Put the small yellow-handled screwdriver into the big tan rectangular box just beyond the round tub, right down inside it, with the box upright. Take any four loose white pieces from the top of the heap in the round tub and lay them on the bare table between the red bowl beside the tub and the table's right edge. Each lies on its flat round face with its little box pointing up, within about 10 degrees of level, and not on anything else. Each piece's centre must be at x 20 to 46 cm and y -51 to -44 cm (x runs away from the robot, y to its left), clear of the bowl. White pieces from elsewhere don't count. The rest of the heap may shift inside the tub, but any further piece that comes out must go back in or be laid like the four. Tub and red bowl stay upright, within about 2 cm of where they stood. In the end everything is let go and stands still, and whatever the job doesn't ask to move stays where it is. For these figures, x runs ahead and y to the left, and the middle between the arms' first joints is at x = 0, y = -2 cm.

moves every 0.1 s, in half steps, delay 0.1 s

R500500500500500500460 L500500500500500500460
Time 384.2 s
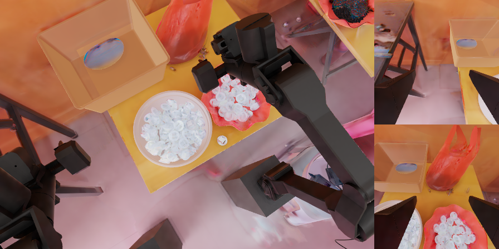C575 R516633332460565565584498554086 L420632271461564566586499551086

R500500500500500500460 L498500500500500500460
R500502500500500500460 L500498500500500500471
R500498500500500500472 L500498500500500500493
R500500500500500500493 L500500500500500500508
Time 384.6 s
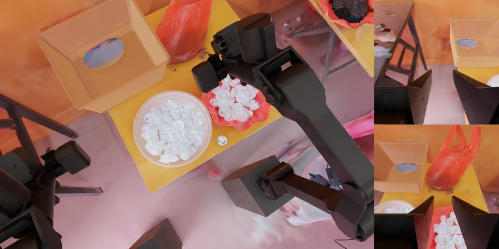C575 R516633332460565565584498553024 L420632271462564566586499551044

hold
hold
hold
hold
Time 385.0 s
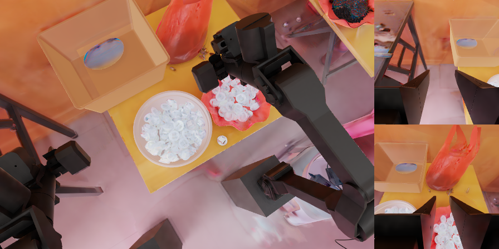C575 R516633332460565565584498553022 L420632271462565566586499551040

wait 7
R502504502500500498500
R513512507499500492500
R529526513495498486500
R542538520494496479500
R556550523492496475500
R568560522489494471500
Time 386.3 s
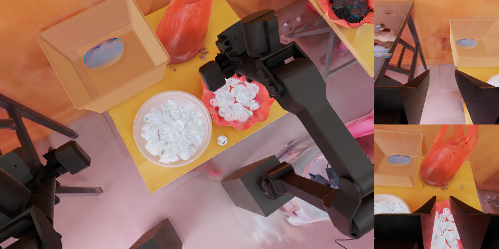C575 R523638335466570563583491555022 L420632271462564566586499551040

R579566519485494468500
R587570512481490468500
R596572507479488470500
R599572499477486472500
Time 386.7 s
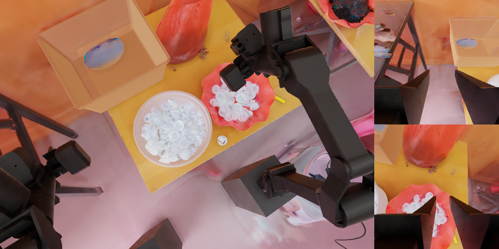C575 R542653339481584551576480562022 L420632271462564566586499551040

R597572489474486475500
R596568481474486481500
R591564474473484487500
R585560468475484492500
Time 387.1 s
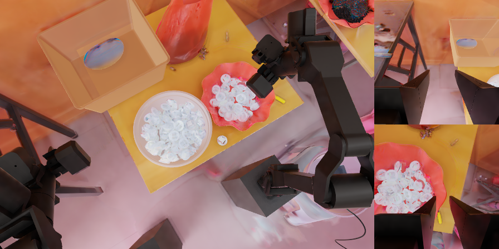C575 R561667336488594533566482573022 L420632271462564566586499551040

R578554461476484496500
R566546460478486500500
R556538461482488502500
R544534464486488505500
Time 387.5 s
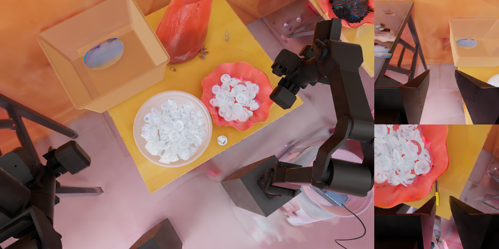C575 R575676328486597518558493581022 L420632271462564566586499551040

R533526469487490505500
R524518476492494503500
R513510487496496502500
R504504496
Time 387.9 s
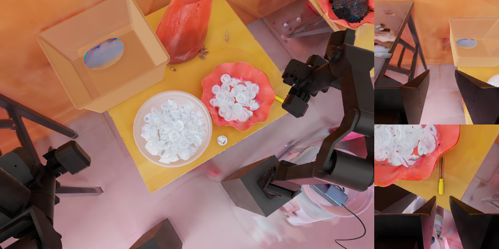C575 R580680323483598512554499584022 L420632271462564566586499551040

R502502498
hold
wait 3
R498510504
R495524506500502500500
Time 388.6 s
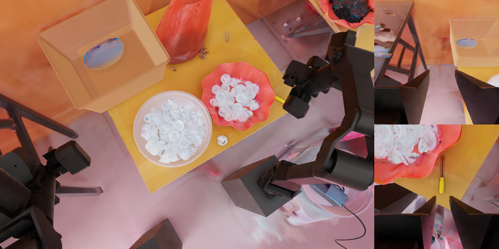C575 R580681323483598511554500584022 L420632271462564566586499551040

R493530505
R495528506500504500500
R495528506
R496524504
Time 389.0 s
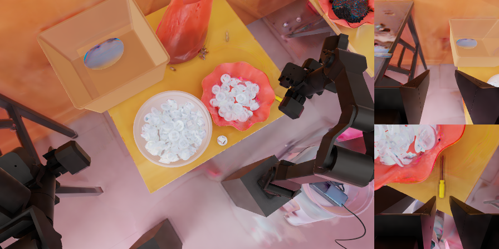C575 R579686324483598512555500583022 L420632271462564566586499551040

R496526502
R496526504500502500500
R495530506
R495530506
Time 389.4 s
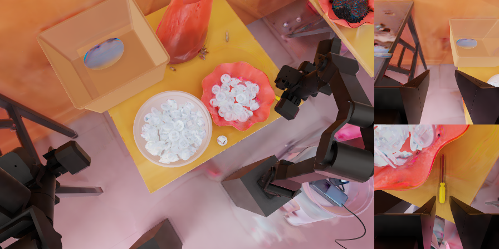C575 R578692325483598512556500583022 L420632271462564566586499551040

R496530504
R498518502
R498514502
R498514502
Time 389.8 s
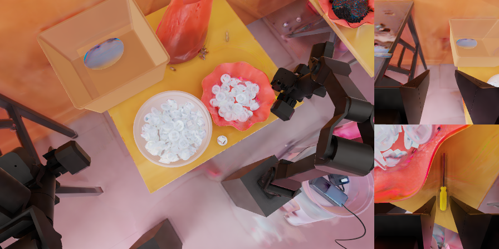C575 R577696325483598512556500583022 L420632271462564566586499551040

R498512500498502500478
R500502500500502500478
R500500500500500500491
R500500500500500500492
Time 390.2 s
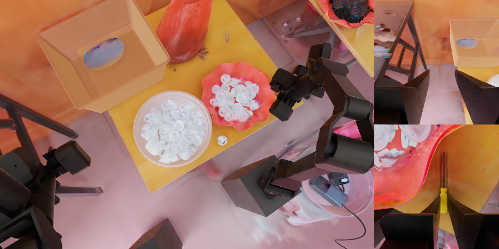C575 R577697326483598511557500582009 L420632271462564566586499551040

R500500500500500500492
R500498500500500500492
R508490499
R516482501
R520476502
R520476500
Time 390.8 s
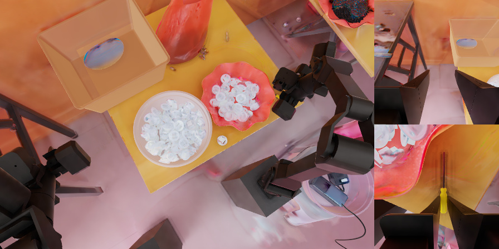C575 R579695326483598511557500582009 L420632271462564566586499551040

R514482499
R510480499
R506474501
R508470501
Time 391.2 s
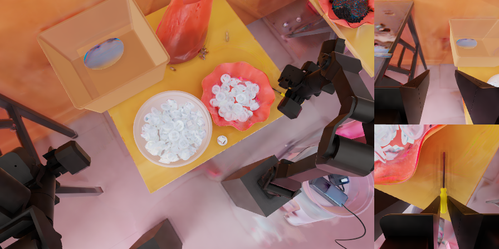C575 R582691326483598511557500582009 L420632271462564566586499551040

R506470499
R506470499
R508472501
R506472501
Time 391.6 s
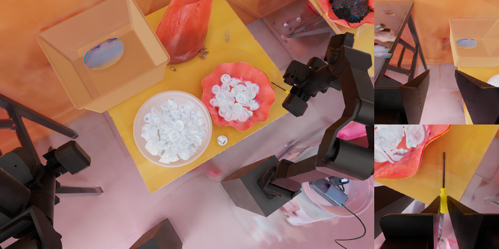C575 R583685326483598511557500582009 L420632271462564566586499551040

R500470500
R498470498
R500468500
R500478500
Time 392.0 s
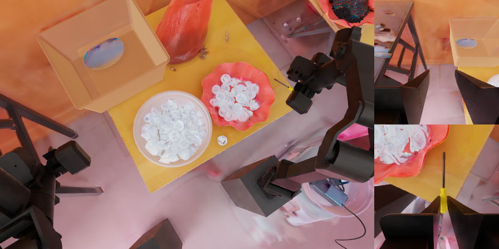C575 R583679326483598511557500582009 L420632271462564566586499551040

R502488500
hold
hold
hold
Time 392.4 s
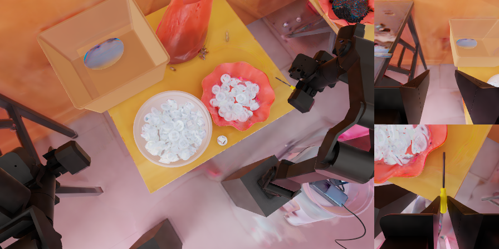C575 R584677326483598511557500582009 L420632271462564566586499551040

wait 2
R495496506
R482490522504500500492
R461478547508500503492
R436468566510498505492
R410458580511498507492
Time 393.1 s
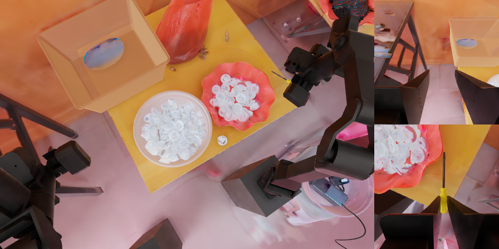C575 R577673334482597515556497583009 L420632271462564566586499551040

R383450588513496509492
R353442587515496513492
R324436574512496517492
R304432556512494523492
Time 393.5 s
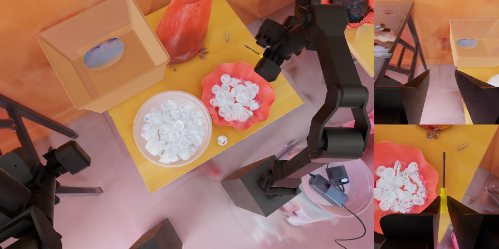C575 R553664349475594523554494584009 L420632271462564566586499551040

R284428532510492527492
R275428503505490529492
R273428475499490530492
R284432448495488532492
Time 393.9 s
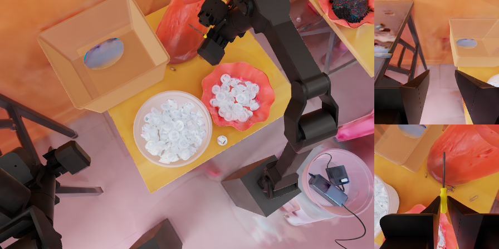C575 R503648353455586525549500587009 L420632271462564566586499551040

R300436425493488529492
R323442413491488527492
R350450408488488523492
R385458417488490519492
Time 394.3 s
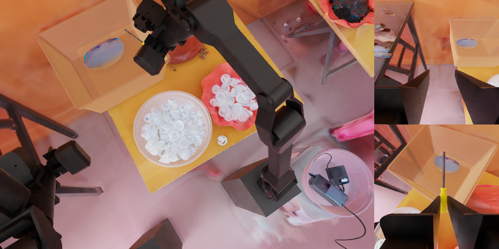C575 R471638338440578517542512590009 L420632271462564566586499551040

R418470432491492513492
R453486461495496508492
R481496484
hold
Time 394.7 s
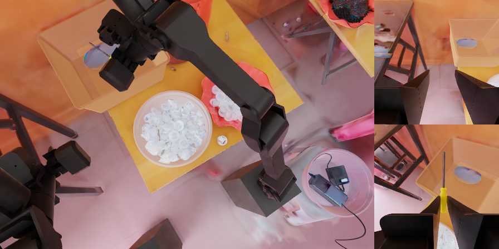C575 R455633326433573510536520591009 L420632271462564566586499551040

hold
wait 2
R491512509498504500492
R469550535492510499492
R440600567486518501492
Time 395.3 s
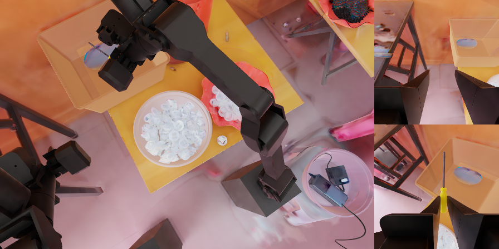C575 R453636329433574511538521590009 L420632271462564566586499551040

R422648585480524502492
R421680589478530502492
R432694582478530502492
R449686568480528502492
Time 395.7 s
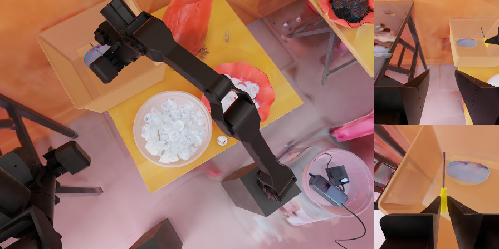C575 R441666344435575513553532579009 L420632271462564566586499551040

R465654549484522502492
R481596528490514503492
R491538509496506502492
R498504502
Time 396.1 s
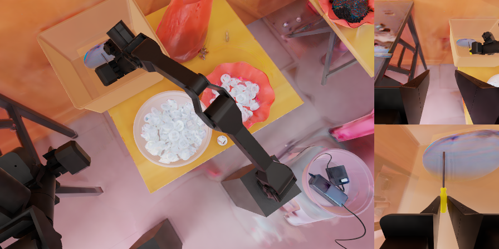C575 R435693351436576514563540567009 L420632271462564566586499551040

hold
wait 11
R500502498500500500517
R500500498500500500517
R502504500500500498515
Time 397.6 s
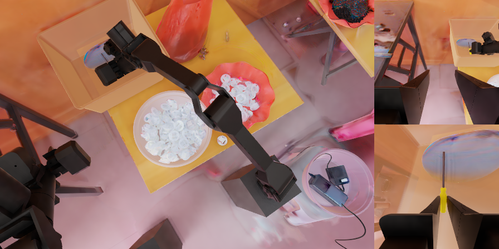C575 R435693351436576514563540567028 L420632271462564566586499551040

hold
hold
hold
hold
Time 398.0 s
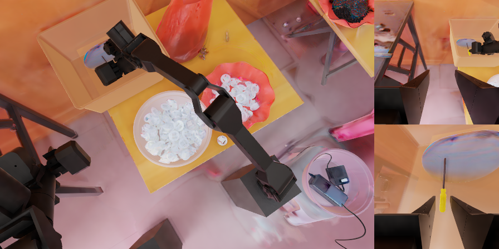C575 R435693352437576515563540567024 L420632271462564566586499551040

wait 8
R500486498
R509454493504504502500
R520414484506510505500
R531380471510514505500
R542364460510516505500
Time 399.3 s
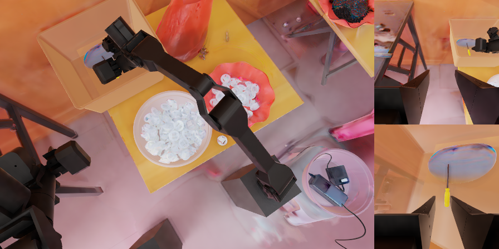C575 R437681349436574519565539565024 L420632271462564566586499551040

R553366451509516507500
R561376447509516507500
R563396452509514507500
R554424461507510507500
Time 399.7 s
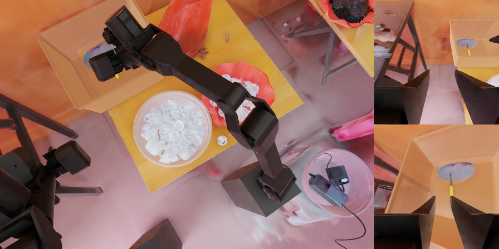C575 R449652339436569533571537560024 L420632271462564566586499551040

R533456471504506504500
R513484487
R502496496
R500502500
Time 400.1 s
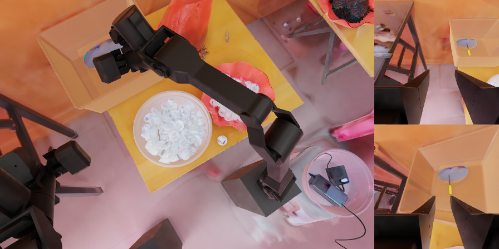C575 R453646336435567536572537559024 L420632271462564566586499551040

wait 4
R507508491496502496500
R527534464489506485500
R555562431483512472500
R585586406480518460500
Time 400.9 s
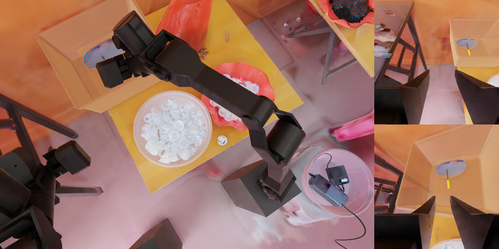C575 R457650331441573535576535556024 L420632271462564566586499551040

R613594390478520452500
R635592386483520448500
R644580395489518449500
R639566411495514451500
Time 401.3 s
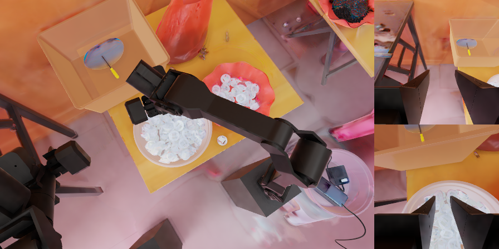C575 R484669307478593530591509540024 L420632271462564566586499551040

R615546432498510462500
R574524461500506476500
R530508485501502490500
R504500498
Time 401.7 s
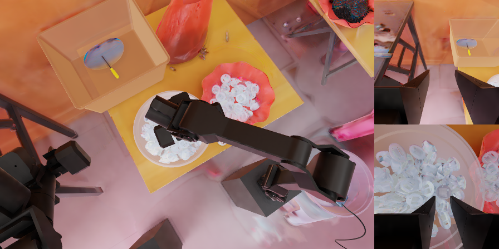C575 R501675298497595530593491535024 L420632271462564566586499551040

hold
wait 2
R500510504500496498500
R499522510501492494500
R501528512501488492500
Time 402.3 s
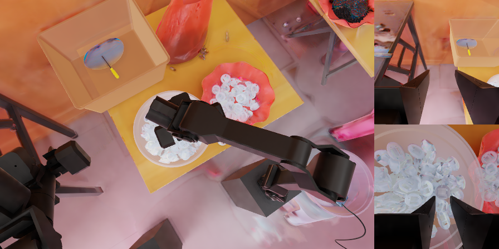C575 R500676298498595530592491537024 L420632271462564566586499551040

R501526510501488492500
R501522508500494496500
R501520506
R499516506
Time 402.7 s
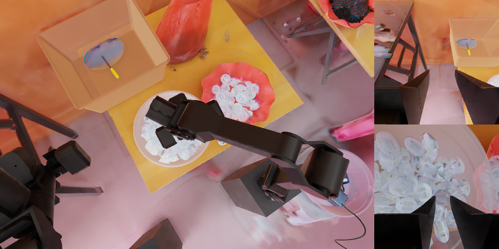C575 R500681300499595531590487543024 L420632271462564566586499551040

R502516504
R502508502500500498483
R500502500500500500483
R500500500500500500493
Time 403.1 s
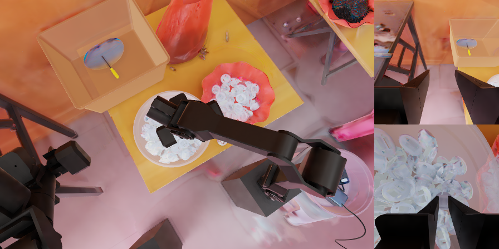C575 R501683301500595531590486542012 L420632271462564566586499551040

R500500500500500500495
R500500500500500500495
R500500500500500500495
R500490500
R502478498
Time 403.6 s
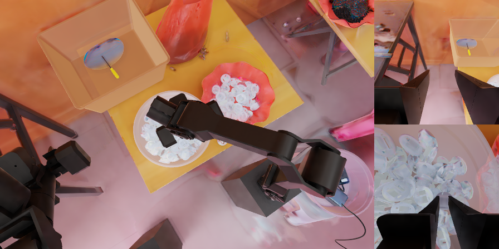C575 R501683301500595531590486542012 L420632271462564566586499551040

R500468500
R500468500
R500470500
R500470500
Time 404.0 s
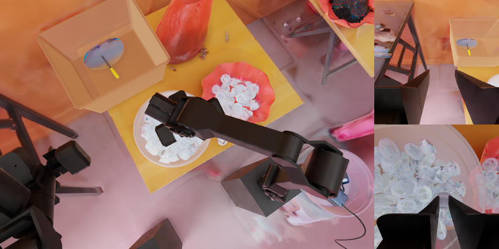C575 R501677301500595530590486542012 L420632271462564566586499551040

R500468500
R500468500
R500468500
R500470500
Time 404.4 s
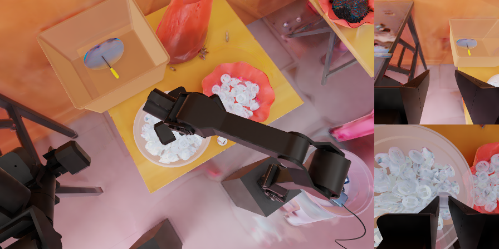C575 R501671301500595530590486542012 L420632271462564566586499551040

R498470500
R500474500
R500474500
R502472500
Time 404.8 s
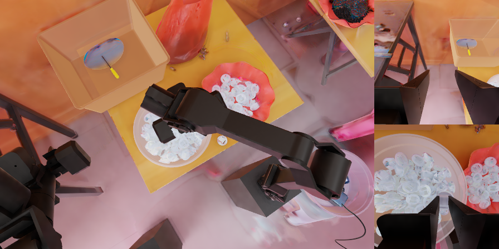C575 R501666301500595530590486542012 L420632271462564566586499551040

R500468500
R500470502
R500470502
R500482500
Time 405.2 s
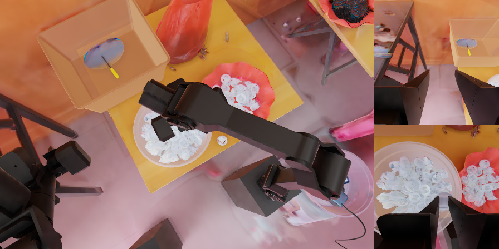C575 R501659301500595531590487542012 L420632271462564566586499551040

R500494500
hold
hold
R504500504500504500490
R512504517500510502490
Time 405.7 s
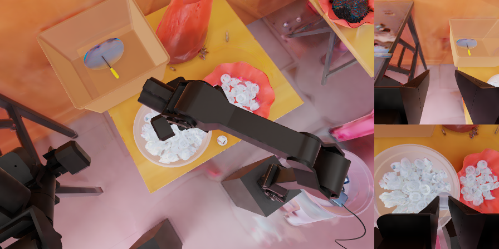C575 R501659301500595531590486542012 L420632271462564566586499551040

R527510537498520504490
R543514554495532506490
R560516566495542508490
R576522571495548508490
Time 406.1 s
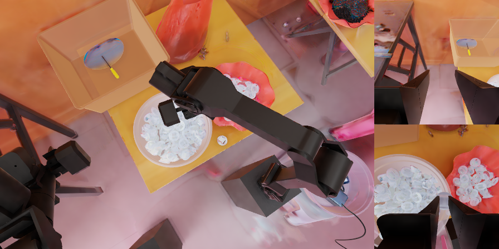C575 R509661311503596528597490523012 L420632271462564566586499551040

R591524577495554510490
R605526576495560510490
R620528569497564512490
R629530560497564512490
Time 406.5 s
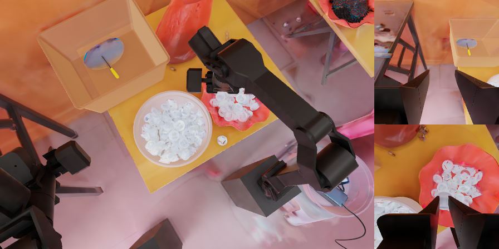C575 R529666326507597523598497483012 L420632271462564566586499551040

R634528549499564512490
R637524537501564512490
R632526522501562512490
R625524512501556512490
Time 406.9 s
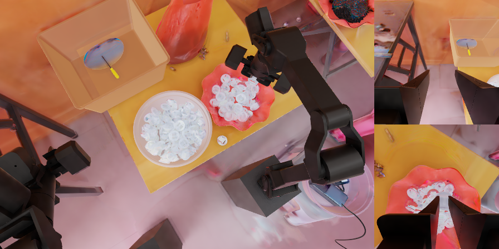C575 R557672334509598519581504442012 L420632271462564566586499551040

R614520501501550510490
R601518493501544508490
R581516490501536506490
R559512491501528506490
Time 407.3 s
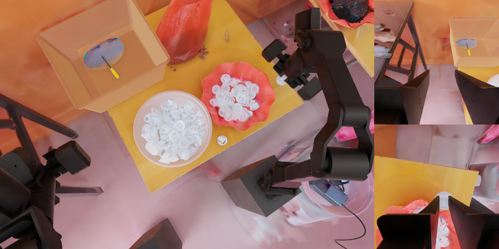C575 R577675334509598517558509419012 L420632271462564566586499551040

R533506493502516502490
R512502497502506500490
hold
hold
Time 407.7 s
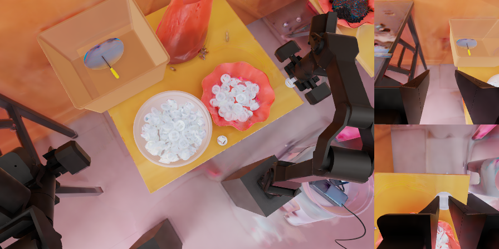C575 R581676333509598517553510416012 L420632271462564566586499551040

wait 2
R502512500
R500524500
R500530500
R500530500
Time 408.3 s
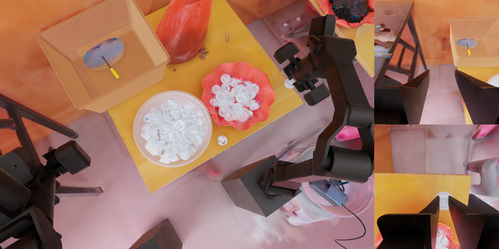C575 R581680333509598517552510415012 L420632271462564566586499551040

R500530502
R500522500
R500522500
R500526500
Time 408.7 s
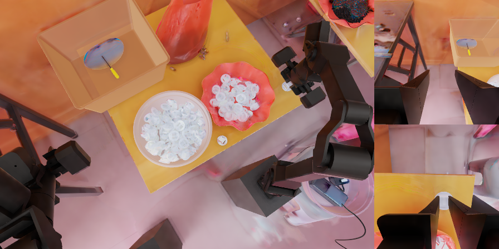C575 R581685333509598518552510415012 L420632271462564566586499551040

R500532500
R500530502
R500530500
R502530500
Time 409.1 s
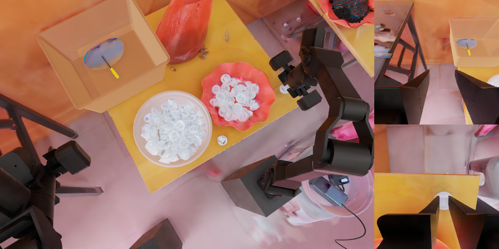C575 R581690333509598518552510415012 L420632271462564566586499551040

R500522502
R500516500
R500512500
R500514500
